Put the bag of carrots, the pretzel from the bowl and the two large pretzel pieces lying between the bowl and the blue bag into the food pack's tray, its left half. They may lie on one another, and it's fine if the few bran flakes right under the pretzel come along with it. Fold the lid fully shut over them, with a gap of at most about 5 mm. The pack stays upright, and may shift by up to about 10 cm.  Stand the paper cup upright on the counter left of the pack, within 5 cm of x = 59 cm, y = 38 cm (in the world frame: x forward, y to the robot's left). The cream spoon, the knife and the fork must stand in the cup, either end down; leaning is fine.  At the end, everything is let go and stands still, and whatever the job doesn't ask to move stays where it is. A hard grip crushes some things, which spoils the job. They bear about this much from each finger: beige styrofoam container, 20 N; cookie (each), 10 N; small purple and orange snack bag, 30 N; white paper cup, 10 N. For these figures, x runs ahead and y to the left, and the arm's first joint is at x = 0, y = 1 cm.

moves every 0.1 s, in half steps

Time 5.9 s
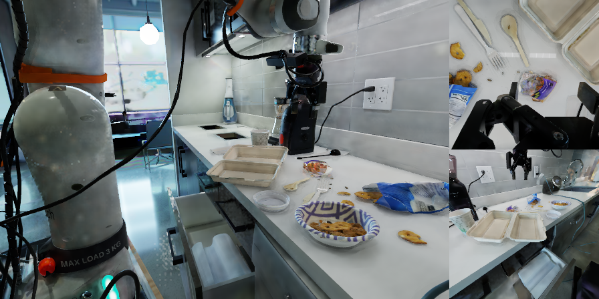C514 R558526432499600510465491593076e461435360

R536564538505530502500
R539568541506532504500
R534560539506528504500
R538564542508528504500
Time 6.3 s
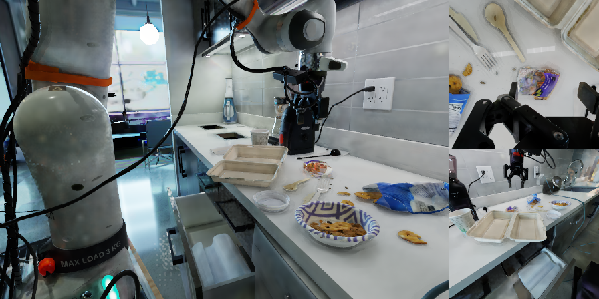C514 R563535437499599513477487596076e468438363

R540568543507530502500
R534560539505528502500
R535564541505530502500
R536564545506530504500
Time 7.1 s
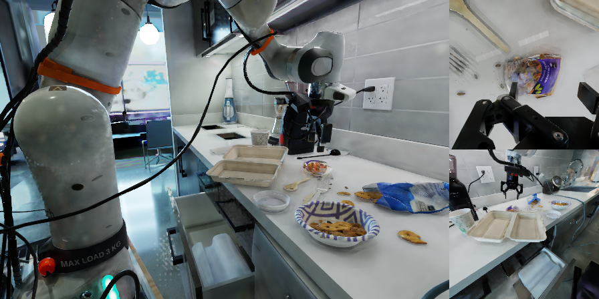C514 R574553446501598520500480598076e480447371

R514530529503516501500
R510522524501514502500
R507518521501512502500
R505516520501512502500
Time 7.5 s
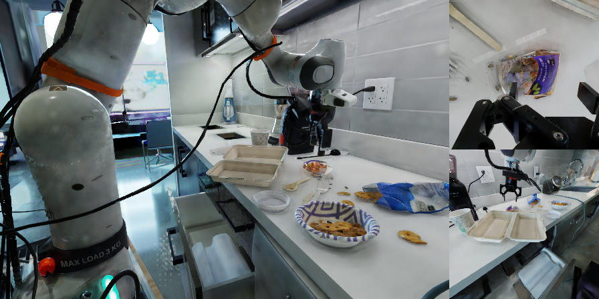C514 R576557449502598522505478597076e482450372

R506516517501510502500
R506516517501510502500
R506518517501510502500
R503512516500510500500
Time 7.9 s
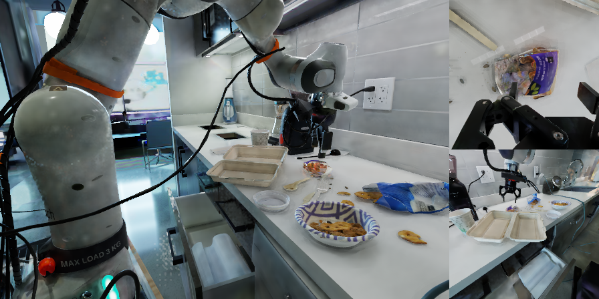C514 R578559450502597523508477597076e484451373

R500508513500508500500
R495504510498506501500
R494502508
R494502508
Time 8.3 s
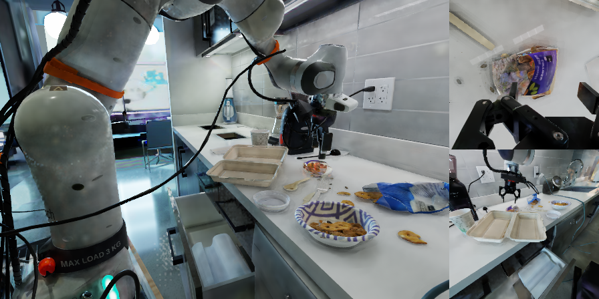C514 R578559451502597523509477597076e484452374

R494502506
R494502506
R497502503
hold
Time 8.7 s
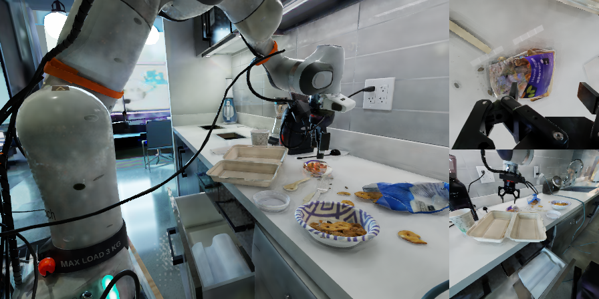C514 R577559452503597522511477597076e484452374

hold
R501500496
R499500496
hold
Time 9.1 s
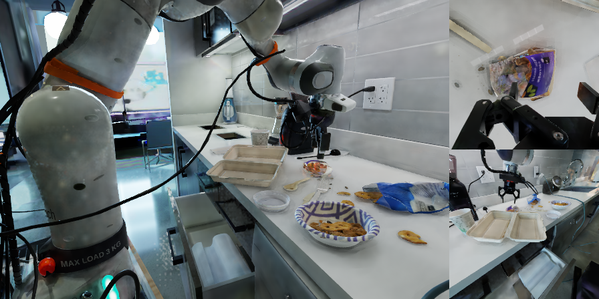C514 R578560451503597522511478597076e484452375

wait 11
R499514498
R499530498
R499546496500502500500
R501554496
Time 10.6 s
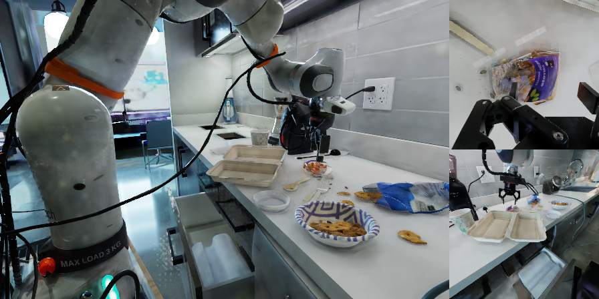C514 R577563451501598521511479597076e485453375

R504546499
R506540500
R509532501504502494500
R509528501504502494500
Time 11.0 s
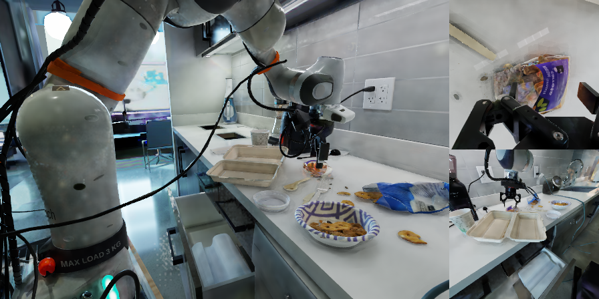C514 R577568450500598520512480597076e486455376

R507526502504502494500
R505520502504502494500
R505520502504500494500
R505522502505500496500
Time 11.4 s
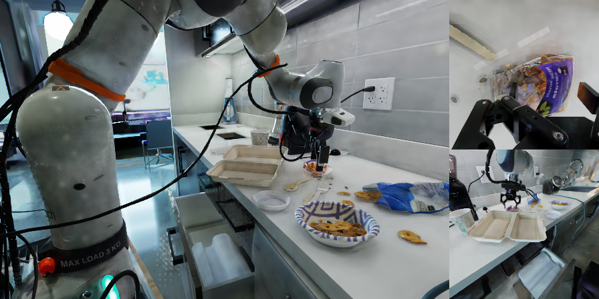C514 R577571450501598520512480597076e487456377

R503522501505500496500
R505520502505500496500
R505514502504500494500
R505510502504500494500
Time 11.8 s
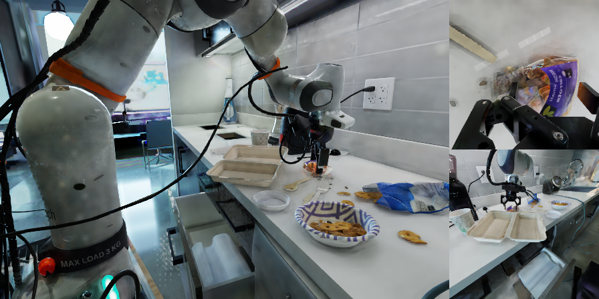C514 R577573450500598520512480597076e488457377

R505506502504500494500
R505506502504500494500
R505506502504500494500
R503506501505500496500
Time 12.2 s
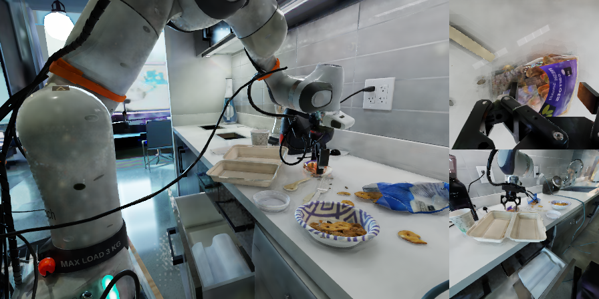C514 R578573451502598521512479597076e488457377

R500504500
hold
hold
R498496501
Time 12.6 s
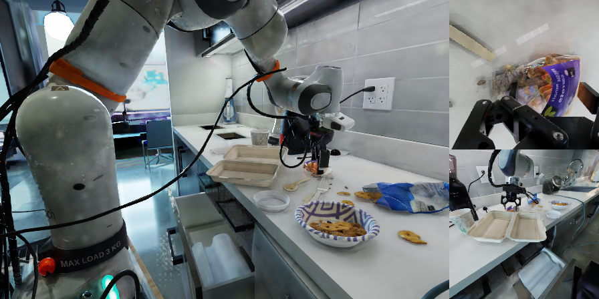C514 R578574451503598522511478597076e488457377

R496496501
R496496501
R498496501
hold
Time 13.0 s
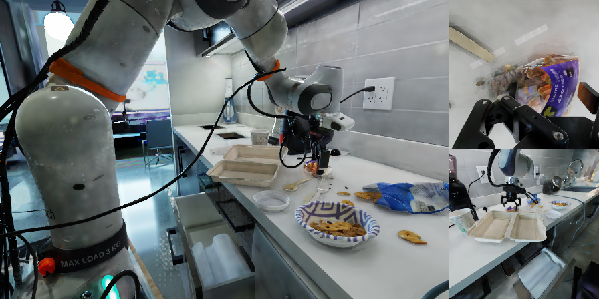C514 R578573451503597522512477597076e488457377

hold
hold
hold
hold
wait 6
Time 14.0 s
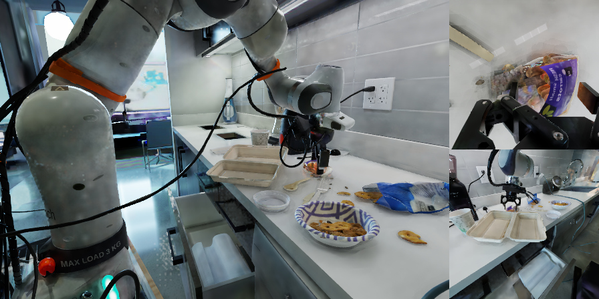C514 R578573451503597523512477597076e488457377

R497502499498500501487
R497502499498500501487
R497500499500500500490
hold
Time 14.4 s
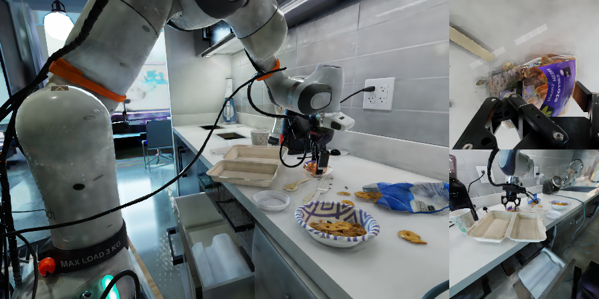C514 R578573451503597523512477597063e488456377

hold
hold
R500502500500500500494
R500500500500500500494
hold
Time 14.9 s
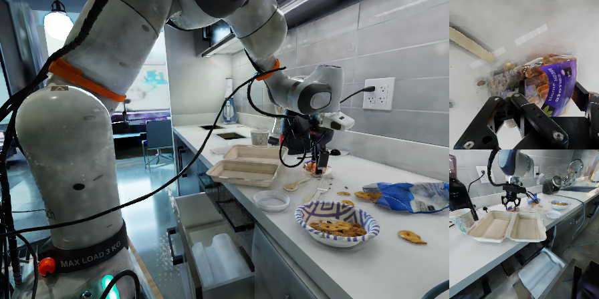C514 R577573451503597522512477597058e487456376

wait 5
R500482500
R500462500
R500432500
R497406499
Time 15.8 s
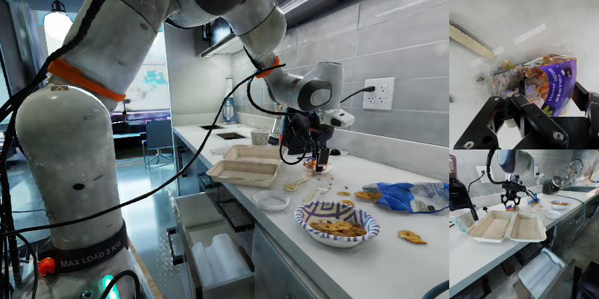C514 R578569451503597523511477597058e486455376

R497420497
R496444495
R500474494
R500494494
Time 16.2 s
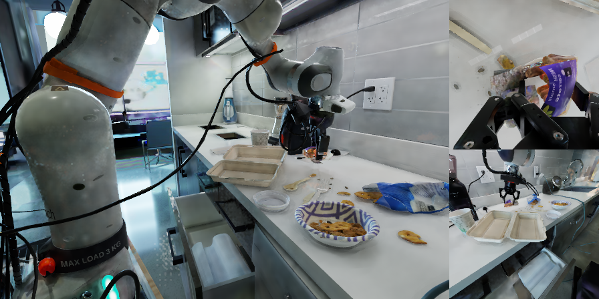C514 R577560451504597524510476597058e483451374

R500502494
R502500495
R503498497
R504498499
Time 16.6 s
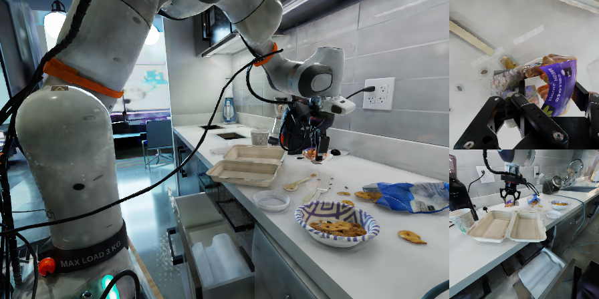C514 R577561450503597523511477597058e483451374

R504496501
R505496502
R505496502
R505498502
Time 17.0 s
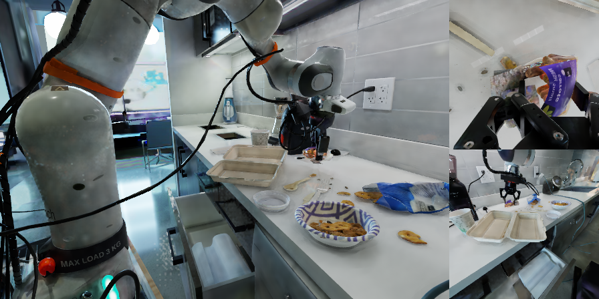C514 R577560450502597523512477597058e483451374

R504500501
hold
hold
hold
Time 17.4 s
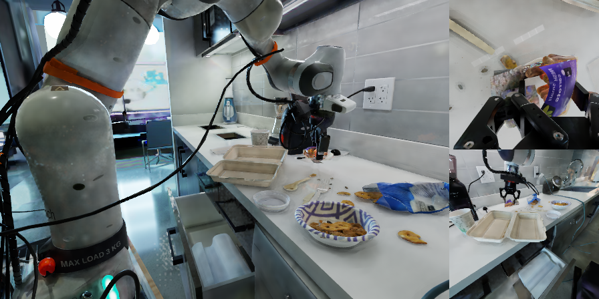C514 R577560450503597522512477597058e483451374

hold
hold
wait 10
R486478507500486500500
R473456513500472500500
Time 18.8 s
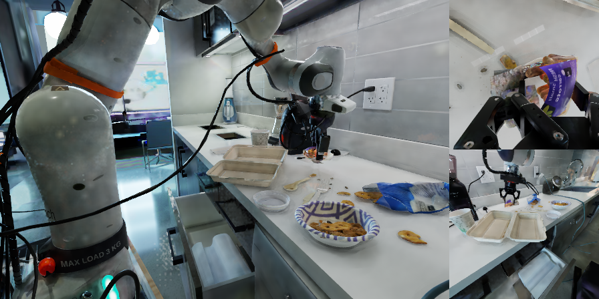C514 R577560451502598522510478597058e483451374

R450446526500458500500
R430440530500448500500
R412452534500446500500
R402466535502444499500
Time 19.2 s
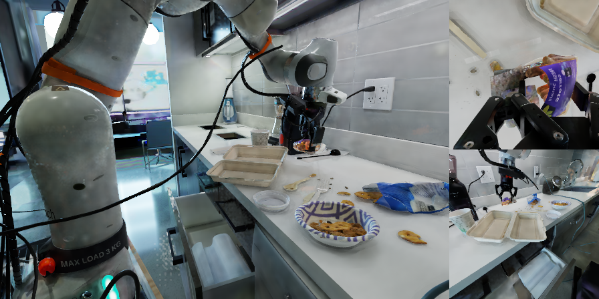C514 R569554457497598522488478597058e481450374

R419480523502456499500
R415490518500458500500
R410494516500456500500
R421492510500462500500
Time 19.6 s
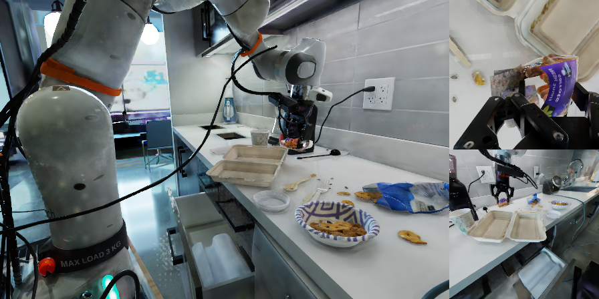C514 R559553463493598521470478593058e479448375

R414490514502458499500
R408490516502454499500
R419490511499460498500
R414490514499458498500
